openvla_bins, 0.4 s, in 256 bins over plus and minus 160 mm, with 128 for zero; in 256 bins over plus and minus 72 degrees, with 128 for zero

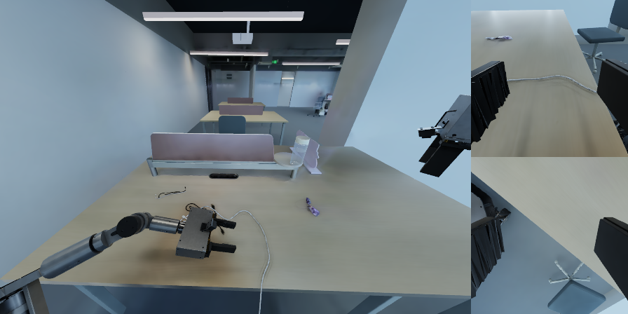R 511 19 344, 0 88 47, 76 -30 57, 72. L -14 275 458, 96 24 13, 0 46 -89, 72. Base. Head 0 28. Camera 572, 1 -88 -47

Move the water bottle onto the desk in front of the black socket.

128 128 128 128 128 128 255 128 128 128 128 128 128 253 143 134 128 128 128
